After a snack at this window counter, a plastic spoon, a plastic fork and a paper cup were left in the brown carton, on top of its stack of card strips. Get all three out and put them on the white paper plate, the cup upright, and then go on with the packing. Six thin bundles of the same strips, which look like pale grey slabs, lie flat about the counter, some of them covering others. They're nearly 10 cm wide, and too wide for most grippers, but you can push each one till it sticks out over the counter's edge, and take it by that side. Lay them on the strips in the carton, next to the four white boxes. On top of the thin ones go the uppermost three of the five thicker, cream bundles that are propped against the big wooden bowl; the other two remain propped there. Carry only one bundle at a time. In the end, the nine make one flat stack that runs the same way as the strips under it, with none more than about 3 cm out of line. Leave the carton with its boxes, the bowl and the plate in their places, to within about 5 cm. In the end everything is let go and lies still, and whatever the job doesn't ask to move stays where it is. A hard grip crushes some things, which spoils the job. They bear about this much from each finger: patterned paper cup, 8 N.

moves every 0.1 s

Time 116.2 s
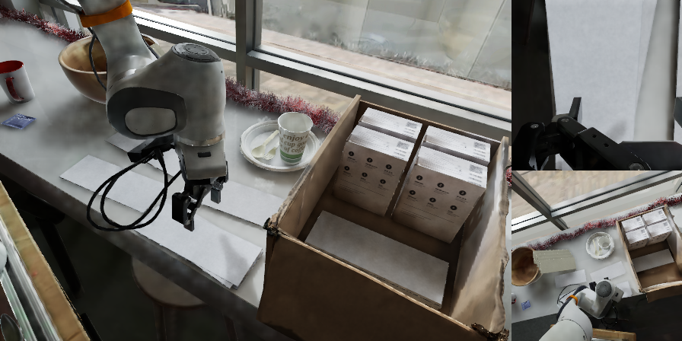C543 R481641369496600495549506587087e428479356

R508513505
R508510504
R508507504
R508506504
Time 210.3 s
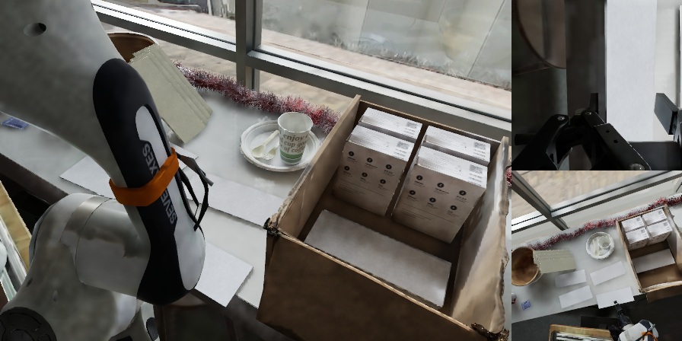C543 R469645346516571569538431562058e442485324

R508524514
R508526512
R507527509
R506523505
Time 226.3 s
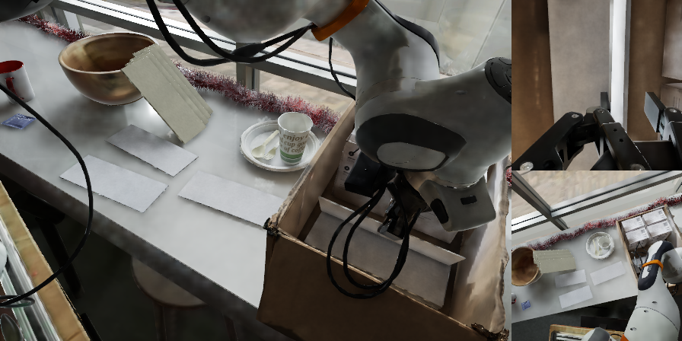C543 R568623354499596529549476584040e461508333

R495508496
R494508495
R492511492
R490514490
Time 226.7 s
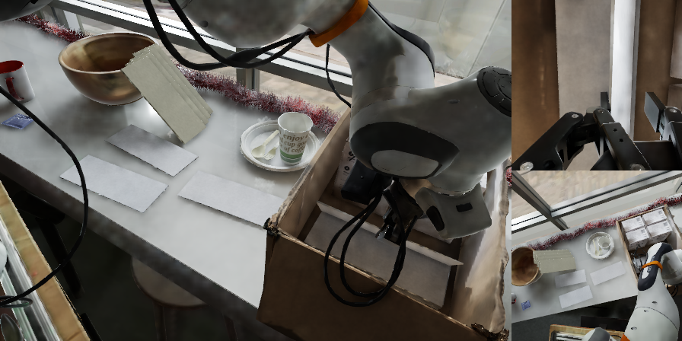C543 R567625352499596528548476584040e461508332

R489516488
R489517487499500500500
R490518488498500501500
R491519490497500502500
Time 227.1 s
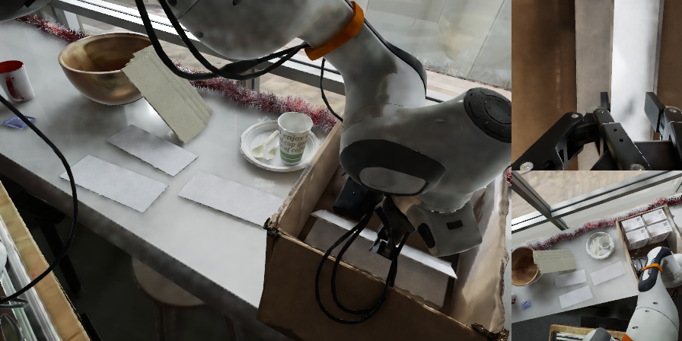C543 R564630348499596526549477584040e461509332

R493520492497500503500
R494521494496500503500
R494517491496499502500
R494513489495499502500
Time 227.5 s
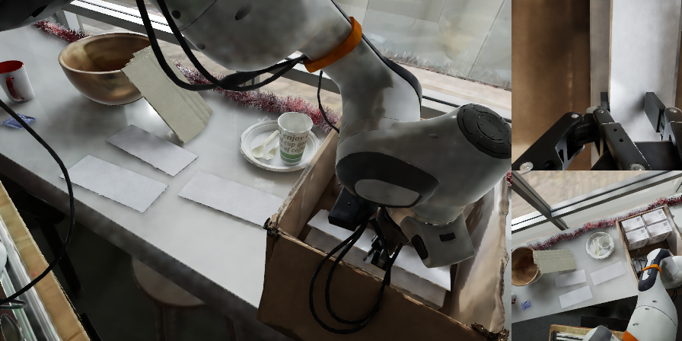C543 R563634346497597525549480585040e461510332

R493497487495499502500
R491483484495499502500
R491459485496500502500
R490437488497500503500
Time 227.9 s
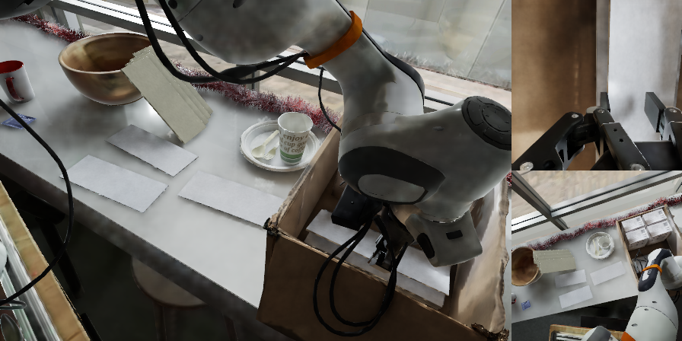C543 R564630343498597522549481585040e460508333

R487419495498500503500
R485412499498500504500
R477414508498500504500
R471420516497500504500
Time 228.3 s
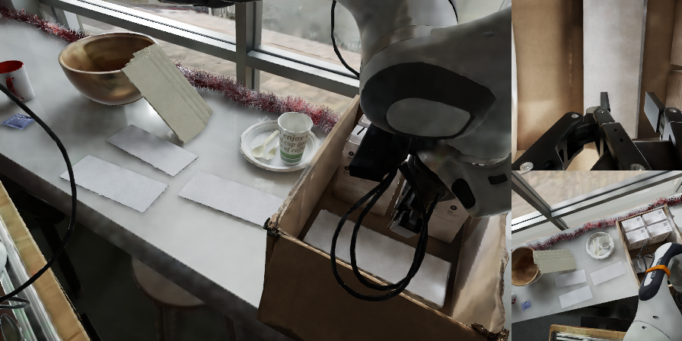C543 R564605344499597523548480586040e453497333

R465442525497500504500
R461460530496500504500
R458474532496500505500
R464485522496500505500
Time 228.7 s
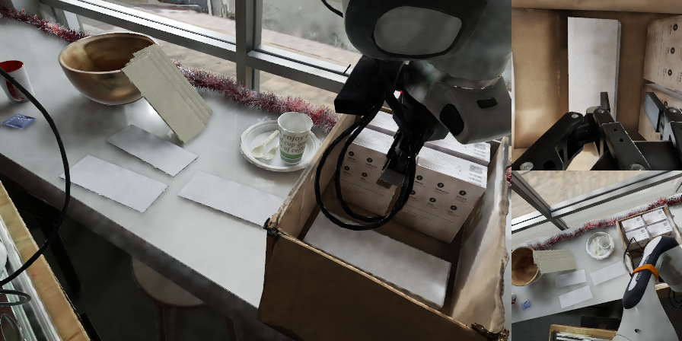C543 R558591355499598522547481586040e445488337

R464492522496500504500
R464496524496500503500
R462498529495500502500
R469498524495501501500
